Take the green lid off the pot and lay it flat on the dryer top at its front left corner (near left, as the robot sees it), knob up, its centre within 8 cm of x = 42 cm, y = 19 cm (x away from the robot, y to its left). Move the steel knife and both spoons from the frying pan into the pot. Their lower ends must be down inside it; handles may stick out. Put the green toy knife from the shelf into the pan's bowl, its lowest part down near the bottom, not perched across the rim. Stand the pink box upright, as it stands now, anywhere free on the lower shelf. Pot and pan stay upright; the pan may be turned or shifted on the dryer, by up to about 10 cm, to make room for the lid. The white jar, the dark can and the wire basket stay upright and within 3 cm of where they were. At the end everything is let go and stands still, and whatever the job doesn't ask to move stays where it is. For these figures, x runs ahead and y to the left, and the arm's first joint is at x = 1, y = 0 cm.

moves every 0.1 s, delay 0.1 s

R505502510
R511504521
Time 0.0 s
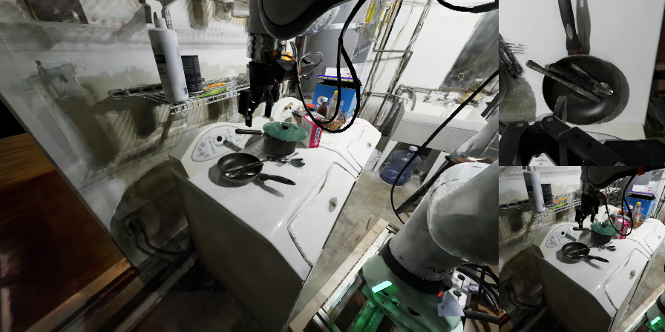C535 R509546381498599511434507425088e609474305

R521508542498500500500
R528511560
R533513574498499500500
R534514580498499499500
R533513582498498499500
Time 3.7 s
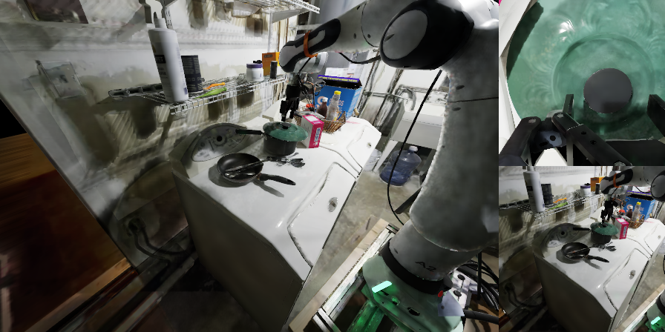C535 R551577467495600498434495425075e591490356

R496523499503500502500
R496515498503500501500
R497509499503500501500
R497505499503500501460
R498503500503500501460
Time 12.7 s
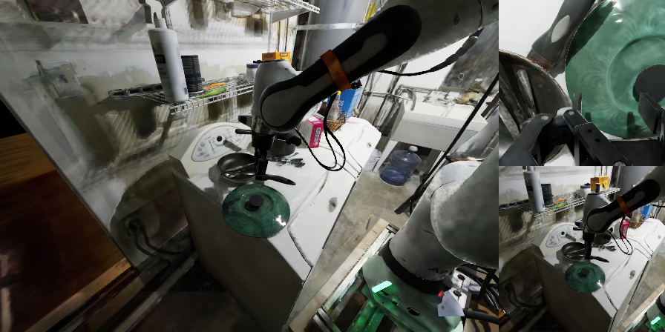C535 R511591378494600500507501400057e602475315

R510484583497488505493
R507486579497489505487
R505488576497489504493
R502491560497491503492
R500494546497493502500
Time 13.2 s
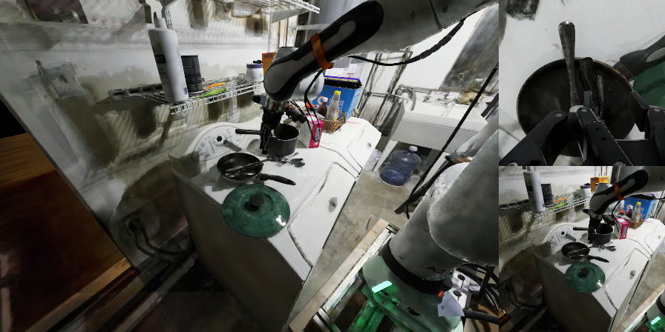C535 R517584408484599499520503402041e599476323

R497497526497495500500
R497498512497497499500
R497499504497498498500
R498498501497499498500
R499498500497499499500
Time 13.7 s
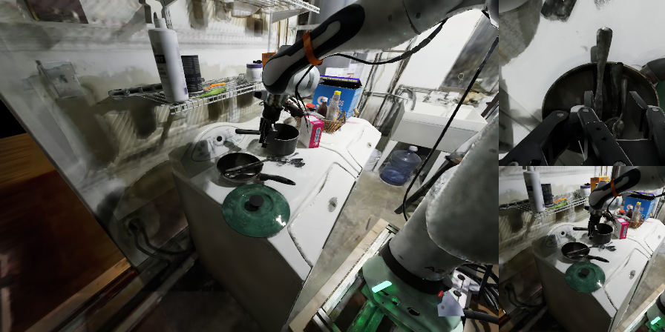C535 R517583417482598498524503403039e595477329

R499498500497499499500
hold
hold
hold
hold
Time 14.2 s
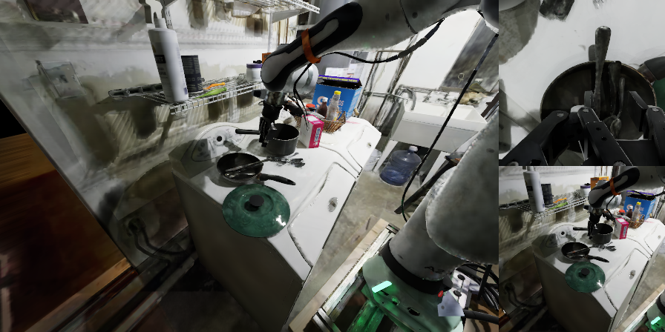C535 R516583417483598496525500403039e595478329

hold
hold
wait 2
R505509500
R509518501500501500500
R516535503
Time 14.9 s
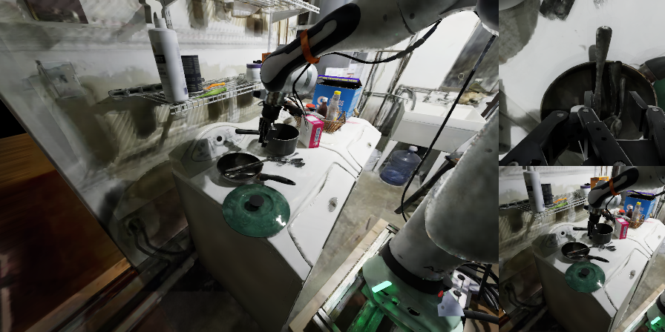C535 R517584417483598495525499403039e594478330

R521550505501502500500
R517554506502502500500
R513553505503502500500
R506541503503501501500
R502529502503501501500
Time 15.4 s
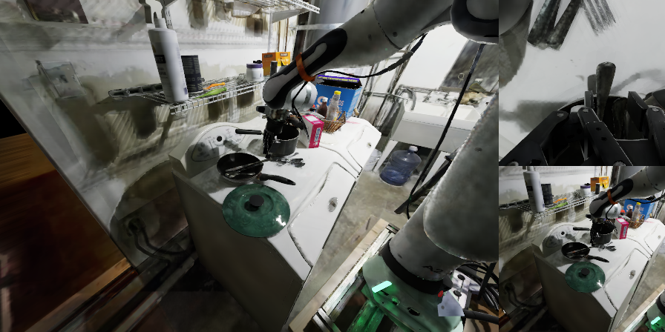C535 R522601418484599493524497403039e592480335

R501520502503501501500
R501515502503501501500
R500510502503500501500
R501507502503500501500
R501504502504500501460
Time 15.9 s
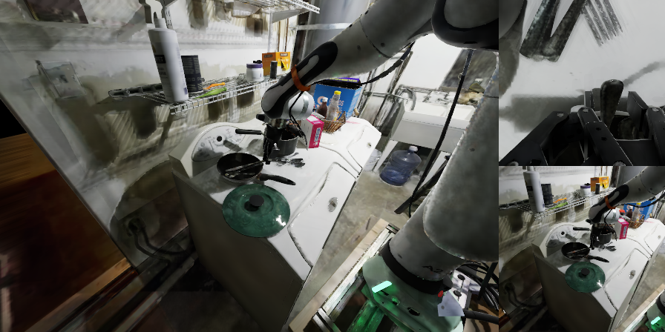C535 R522606418484598493524497403039e589481338

R500503502504501501460
R501502501504501501464
R501502501503501501474
R501501499502500500481
R501500498502500500481
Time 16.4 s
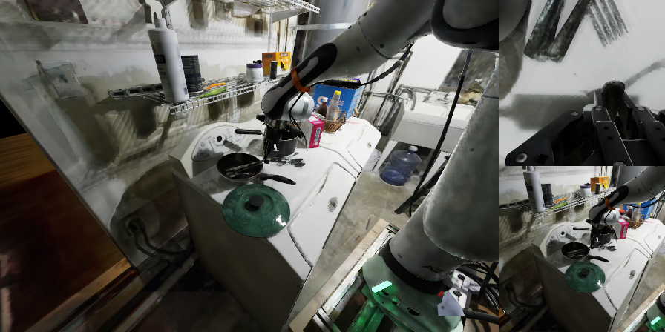C535 R522607419483598495523499403019e589481338

R501492497501500500481
R501484497
R502472497
R502462496
R503461495
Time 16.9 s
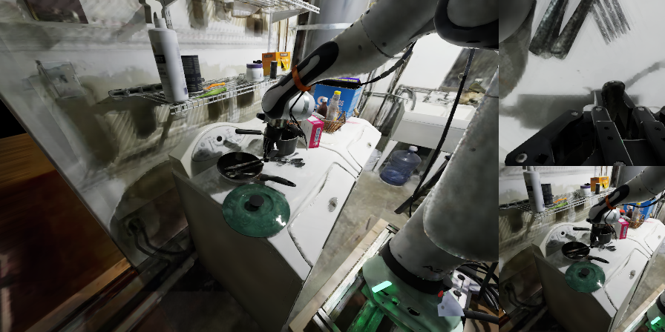C535 R522604420482598496523501403019e590481337

R504463495
R505473496
R506483497499501497490
R506490497499501497490
R506493498498502497490
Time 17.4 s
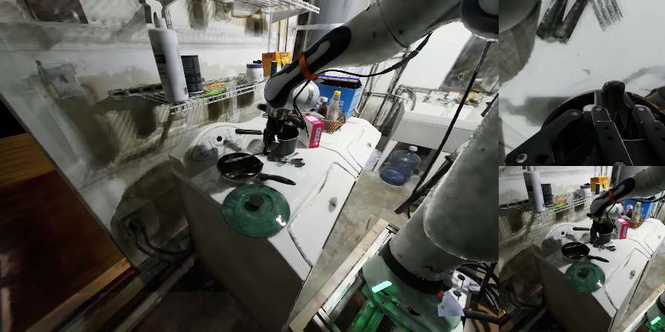C535 R521596419480598497525502403019e593479333

R506493497498502497490
R506493497498502497490
R505493499499501497490
R503493500
R501495500
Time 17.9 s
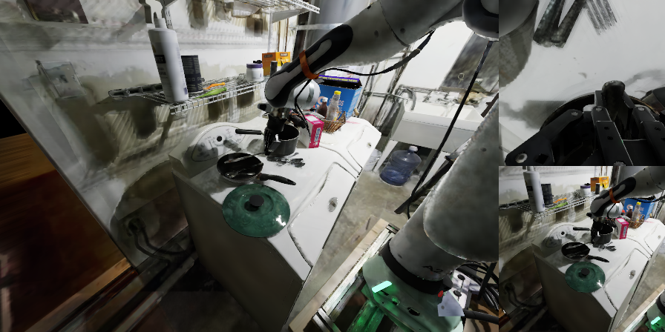C535 R523594419483598496523500403019e594479332

R499498500
hold
R498502499
R499502500
hold
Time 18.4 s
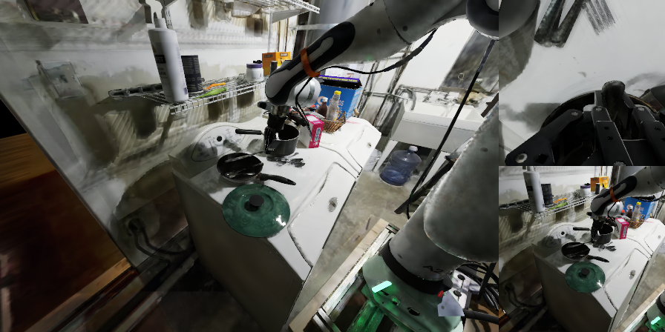C535 R523593418483599496523500403019e594478332

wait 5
R506492497500502500490
R513483493500504499490
R527464489500511497490
R538445486500517495490
R545433491500525493490
